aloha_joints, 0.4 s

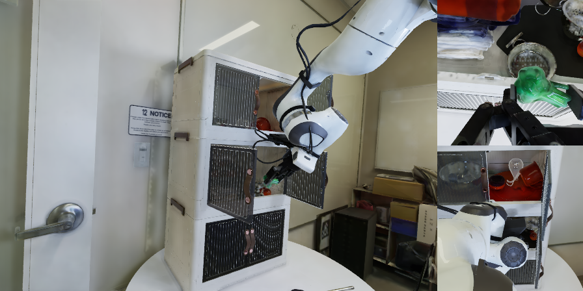R joints 20 24 -22 -114 111 175 72, 690 -83 384, 70 0 -72, 4 -100 4, 59. Camera 143 555 536, 82 -57 -3, -57 -82 6
[0.357, 0.426, -0.384, -1.996, 1.946, 3.050, 1.258, 0.68]

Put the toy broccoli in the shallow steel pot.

[0.362, 0.658, -0.459, -1.781, 2.242, 2.925, 1.059, 0.22]
